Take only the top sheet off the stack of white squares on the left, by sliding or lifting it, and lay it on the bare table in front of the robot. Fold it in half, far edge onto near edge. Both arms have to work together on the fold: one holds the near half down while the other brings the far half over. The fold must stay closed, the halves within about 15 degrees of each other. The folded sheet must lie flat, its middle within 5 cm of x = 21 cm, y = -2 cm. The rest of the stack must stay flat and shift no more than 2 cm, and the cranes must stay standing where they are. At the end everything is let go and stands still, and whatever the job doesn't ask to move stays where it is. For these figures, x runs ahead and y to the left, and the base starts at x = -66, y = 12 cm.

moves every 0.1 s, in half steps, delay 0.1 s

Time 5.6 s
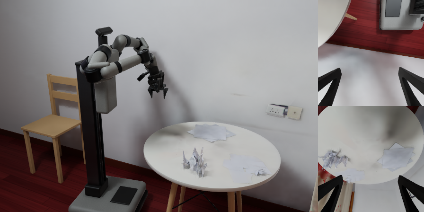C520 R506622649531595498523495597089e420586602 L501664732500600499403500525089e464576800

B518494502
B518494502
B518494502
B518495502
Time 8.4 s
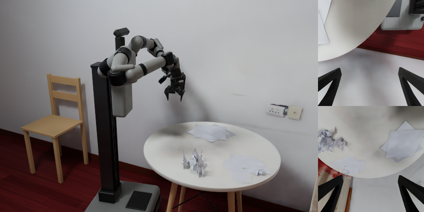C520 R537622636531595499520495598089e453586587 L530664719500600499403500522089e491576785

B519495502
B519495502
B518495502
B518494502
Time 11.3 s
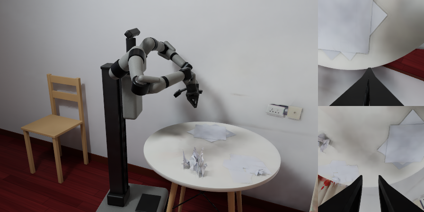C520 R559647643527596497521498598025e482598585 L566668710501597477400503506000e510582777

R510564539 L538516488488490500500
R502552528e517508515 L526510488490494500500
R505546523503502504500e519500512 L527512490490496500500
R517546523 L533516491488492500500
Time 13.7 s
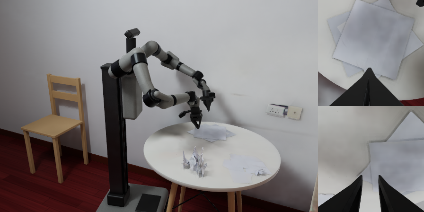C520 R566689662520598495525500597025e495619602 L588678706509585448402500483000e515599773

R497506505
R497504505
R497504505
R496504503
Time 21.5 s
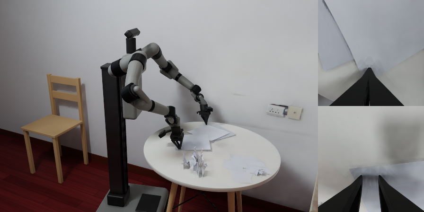C520 R534707627521598497522498597026e468606583 L587706713512588454403501477000e514613768

R479506488
R479506488
R481506488
R483508489
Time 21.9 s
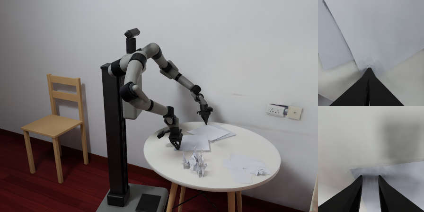C520 R532707625521598497522498597026e467604582 L587706713512588454403501477000e514613768

R483508489500502502500
R486508491
R486508493
R489508494
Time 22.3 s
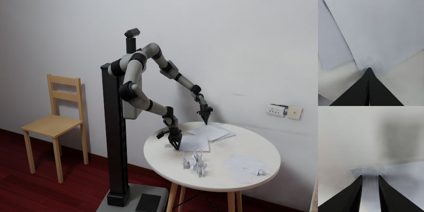C520 R531707624521598498523498597026e466603582 L587706713512588454403501477000e514613768

R489508496
R500500500500500500500 L500500500
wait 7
R500482500 L500488500
R500464500 L500474500
R498462502499516504540 L500458498
R509464502497530507540 L505444495
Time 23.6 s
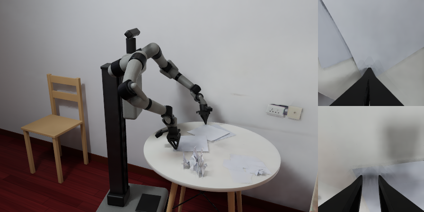C520 R529704624518598496527499596040e466601581 L585705714510589456403500477000e514612769

R512468508500536508540 L511450492493500495500
R516466509500536508531 L506464491489498496500
R531466510497536507519 L494476483489496496500
R543466512497536507507 L488478472489496494500
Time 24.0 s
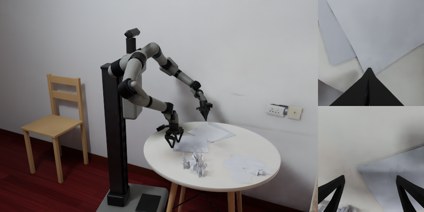C520 R528700624506599491552505585088e467601581 L585699713513587453403501475000e513608772

R557468521501534506500 L477476456487498495500
R564472524501534506500 L467480448487498497500
R569480518499532506500 L457486439487498498500
R568484523501528506500 L457488437489496498500
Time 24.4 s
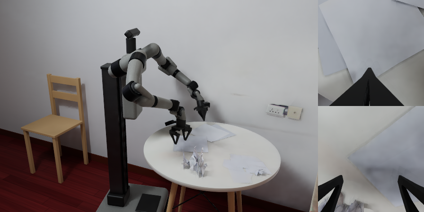C520 R538696627497599489571510570089e473605584 L579696704516583447404502473000e511608773

R557484521501522504500 L463490448491498498500
R555486519500520502500 L463492448491498498500
R559490519501522504500 L462494444491496498500
R563490520501524504500 L454494434492498500500
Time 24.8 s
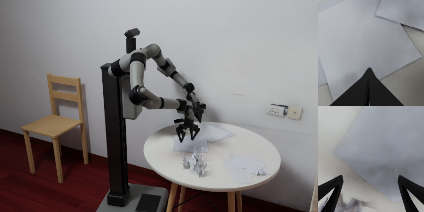C520 R547696629490599489581514557089e480611588 L571696695519581444404502471000e509610774

R547486519502514502500 L470494455494500499500
R543488520502514502500e541494522 L473492448490500500500
R550494516501520504500e551492530 L470494441491498498500
R561492518498524502500 L454496426489498498500
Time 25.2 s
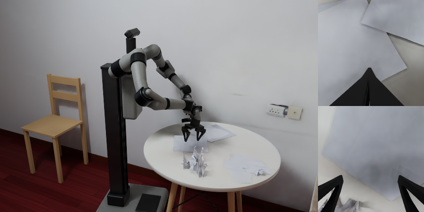C520 R554698630484598490587519545089e487614593 L565697687521579443405503469000e509614772

R546486525502514500500 L464494446490500500500
R542492524502514502500 L472496455492498500500
R549498519501524506500e549494541 L470496445491498496500
R549498519501524506500e552486543 L460496437489500498500
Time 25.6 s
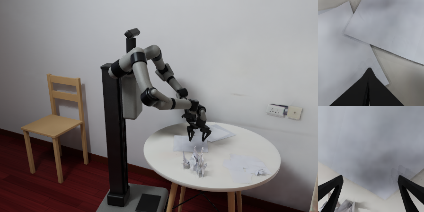C520 R561700632478597492592523531089e494616600 L558699677522577440405502468000e507619770

R553492530501524504500 L457504439487500498500
R552496534501528504500 L473504448489496496500
R536496527503520504500 L481498459491498498500
R527500523503522504500e534488538 L485500466489498498500
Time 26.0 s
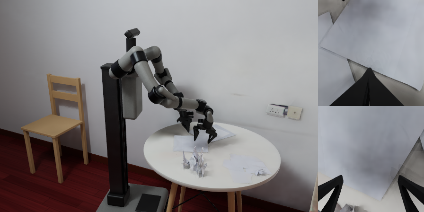C520 R568700635474596496595527515089e502615608 L549701667521573436406499467000e505626767

R525506521502532508500e541484549 L492504473489496494500
R526496517499520504500 L492502479491498496500
R527490531502520502500 L497500486491498498500
R500500500500500500500 L500500500500500500500 B500500500
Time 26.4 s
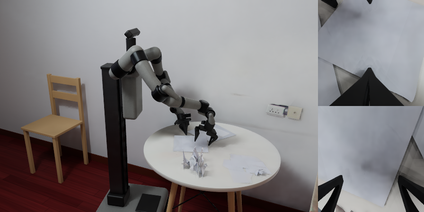C520 R568703635467594498594533502089e506615613 L547703664524570433406499466000e504629765

R500500500500500500500 L500500500500500500500
R505498503 L503492495
R505496503 L507490494
R503494504 L507490494
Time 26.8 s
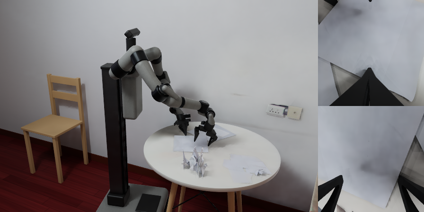C520 R567704635467594498594533503089e506615613 L547704665523571433406499466000e503629765

R503494504 L507490494
R505494503 L500492492493494495500
R502496502 L492494489489488494500
R503496504 L486502493491490496500
R502496502 L491502494496496499500
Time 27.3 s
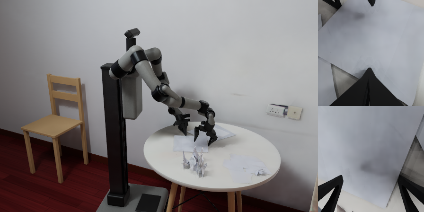C520 R567704635467594498594533503089e506615613 L545704664529567432408500461000e501631765

R504496501 L497502495
R504496501 L499502496
R502498502 L501504496e485514497
L502508498e483518497
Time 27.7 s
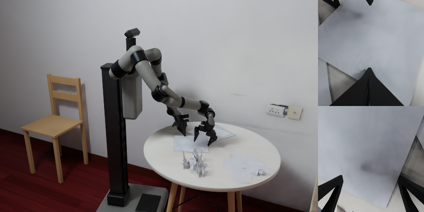C520 R567703635467594498594533503089e506615613 L545705664530567432408501460000e500632765

L497506496
L495506495
L495502495
L497502496
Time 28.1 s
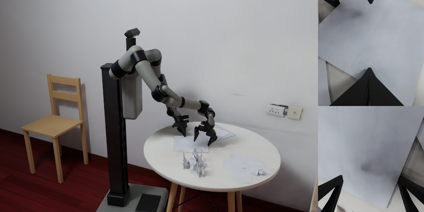C520 R567703635467594498594533503089e506615613 L545706663530566431408501460000e498634765

hold
hold
hold
hold
hold
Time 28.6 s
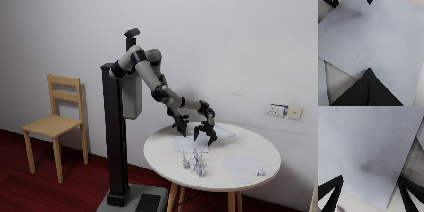C520 R567703635467594498594533503089e506615613 L545706663530566431408500460000e498634765

L498504500
L498508500
L498508500
L499506504
L499506504
L499506504
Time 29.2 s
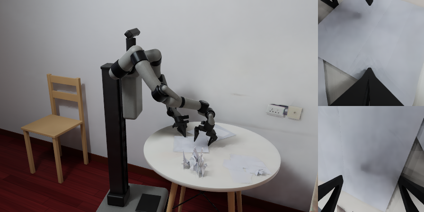C520 R567703636467594498594533503089e506615613 L545706662530565431408500460000e498634764

L499506504
L499506504
L499506504
L499506504
R509502504500512502500 L499506506
R516506509500524502500 L499506504
R506508509500516502500 L499506504
R490512512e505490505 L501506504
R480510502e501484494 L499506504
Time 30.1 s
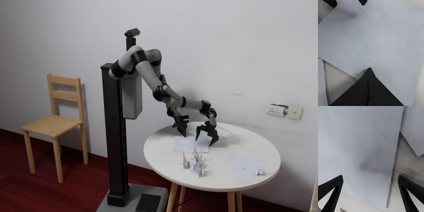C520 R569703636467594502594533493089e507615615 L545706662530565431408500460000e498634764

R476506501 L499506504
R474506501501500506500 L499506504
R474504495500500508500 L499506504
R475502497500500510500 L499506504
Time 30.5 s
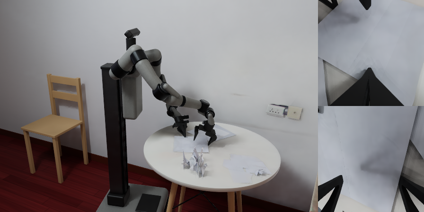C520 R566703638466594503594534493089e507612614 L545706662530565430408500460000e498634764

R471502496501500514500e509480504 L499506504
R475498499500500512500e511474506 L499506506
R484492493497500507500 L499506506
R489484498499498504500 L501504504
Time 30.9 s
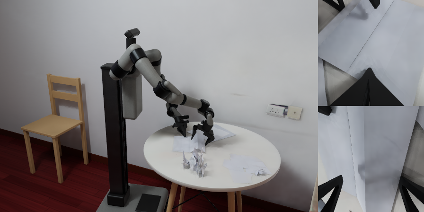C520 R562703638459591504591541493089e508609614 L545706662530565430408500460000e498634764

R491478498499498506500 L500504502
R489468496499500506500e507466496 L500504502
R487466497499500506500e505460495 L501504504
R487452486 L501504506
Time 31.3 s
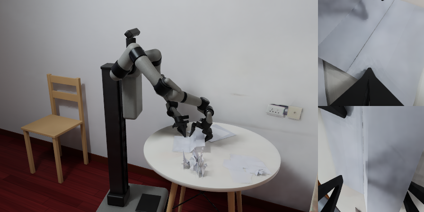C520 R559697639454589504589546494089e508604612 L545706662530565430408500460000e498634764

R478440484498500502500 L501504504
R458442472498500513500 L500504502
R445446462498502519500e484440473 L501504504
R445462460498502519500e488444480 L501504504
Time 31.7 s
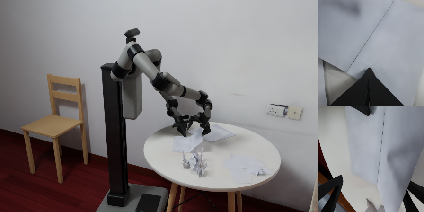C520 R551686636448585505585552494089e506596607 L545706662530565430408500460000e498634764

R458472466499500515500 L499504504
R466478474500498512500 L501504504
R470488482500498510500 L501504504
R471496488500498508500e498474502 L501504504
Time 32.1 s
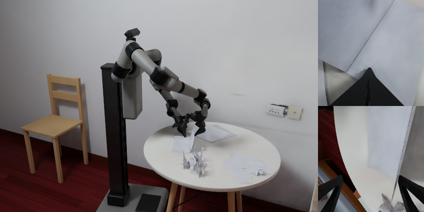C520 R544681630441581505580559493089e504589604 L545706662530565430408500460000e498634764

R473500489501498506500e501472506 L501504504
R487500488498500502500 L500504502
R494496493 L498504502
R489498494500500502500 L499504504
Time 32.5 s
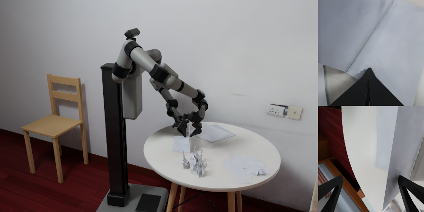C520 R540681629438578505578562494089e503586604 L545706662530565430408500460000e498634764

R485502495 L501504504
R483504489499498504500e504480509 L501504504
R486502491e505478513 L501504504
R501498494 L501504504
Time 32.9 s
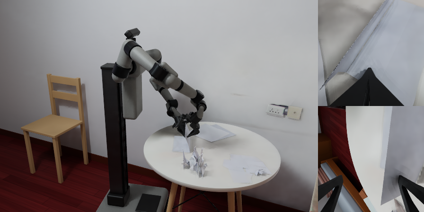C520 R535682627435576505575565492089e503584604 L545706662530565430408500460000e498634764

R509496504 L501504504
R505500503 L498504502
L498504502
L501504504
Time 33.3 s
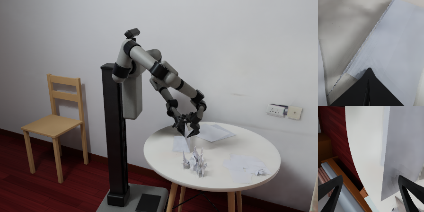C520 R536681627435576504576565493089e503583605 L545706662530565430408500460000e498634764

L501504504
L501504504
L499504504
L499504504
hold
R478506502500506500500 L500504502
R455512507500512500500
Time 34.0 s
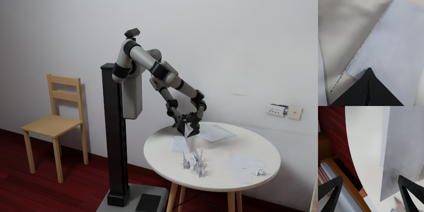C520 R536681629437577506577564494089e503583604 L545706662530565430408500460000e498634764

R451516502498510502500 L501504504
R465518489498506500500 L501504504
R480512494 L498492509
R479510498e501496504 L497480513
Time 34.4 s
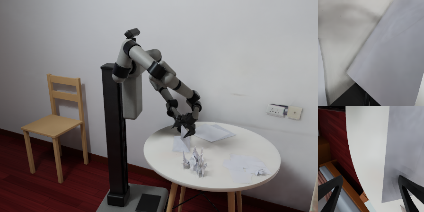C520 R530683630438578508577563492089e501582602 L545706663530565431408500460000e498633766

R479514498e501496504 L495478534
R483516495496502499500 L494478548e484470542
R482524504499500494500 L492468559e482458551
R466536505 L487456558
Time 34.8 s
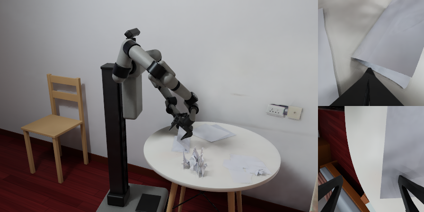C520 R527687631440579508579561491089e500582602 L543703672530567432408501460000e496628771

R469528498498502500500 L493466534
R472532493498504498500 L501462524500500498540
R481534496 L504450520497498496540
R479534496498502498500 L504448522497498496540
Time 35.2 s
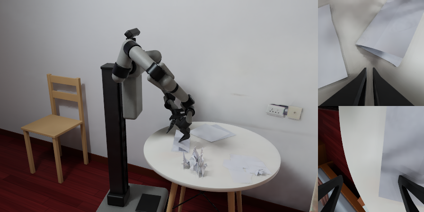C520 R523693631442581508580559491089e499585601 L540696678529567431408500461029e495621778

R479528496 L505464515498500498540
R487520495498502498500 L506466509499500496540
R493516495 L505464503497498496533
R493516493 L507466503498498498516
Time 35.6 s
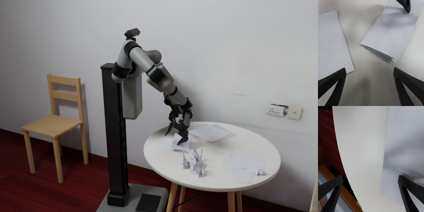C520 R521697632443581508581558490089e499587600 L540691682529567432408500461087e496614781

R493514493 L507472503498500498505e513468503
R496514493498500498500 L506472501e515470503
R496512493 L509474502
R496510493 L511478504
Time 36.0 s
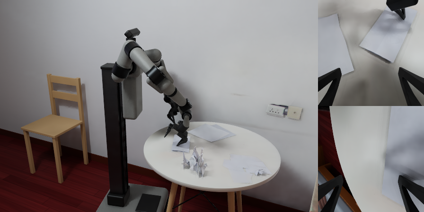C520 R520698632443582508581557490089e499588600 L540689683528567431408500462089e497610782

R496508493 L508480498
R496510493 L507482494
R497514495 L507486494
R497512495 L507486494e511486496
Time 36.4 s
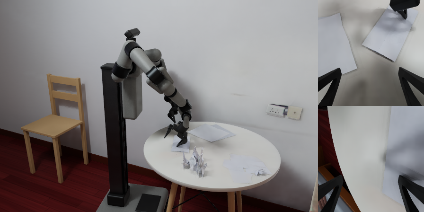C520 R520700631443582508581557489089e499589600 L540688683528567432408500461089e497608782

R497506496 L507486494e511486496
R497506496 L510492498
R497506496 L506496499
R497506496 L498498498
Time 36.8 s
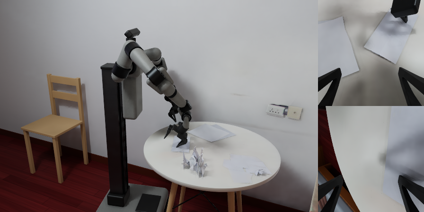C520 R520700631443582508581558489089e499589600 L541686683530566431408501461089e498607782

R497506496
R497504496
R497504496
R497504496
